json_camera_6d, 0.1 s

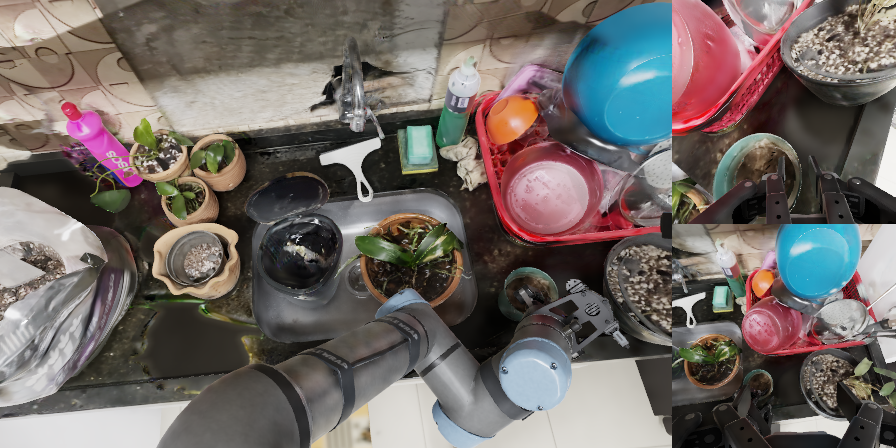R 418 -2 499, 10 -4 99, 100 -1 -10, 87. L 383 152 784, 49 -9 87, 58 78 -25, 28. Camera 895, -7 -41 -91
{"right": {"position": [0.418, -0.002, 0.499], "rotation": [-0.014, -0.999, -0.037, 0.995, -0.010, -0.099], "gripper": 0.087}, "left": {"position": [0.383, 0.152, 0.784], "rotation": [0.652, -0.624, -0.431, 0.578, 0.777, -0.250], "gripper": 0.028}}

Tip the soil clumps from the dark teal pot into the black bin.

{"right": {"position": [0.418, -0.002, 0.499], "rotation": [-0.014, -0.999, -0.037, 0.995, -0.010, -0.099], "gripper": 0.087}, "left": {"position": [0.384, 0.156, 0.797], "rotation": [0.652, -0.625, -0.430, 0.579, 0.776, -0.250], "gripper": 0.025}}
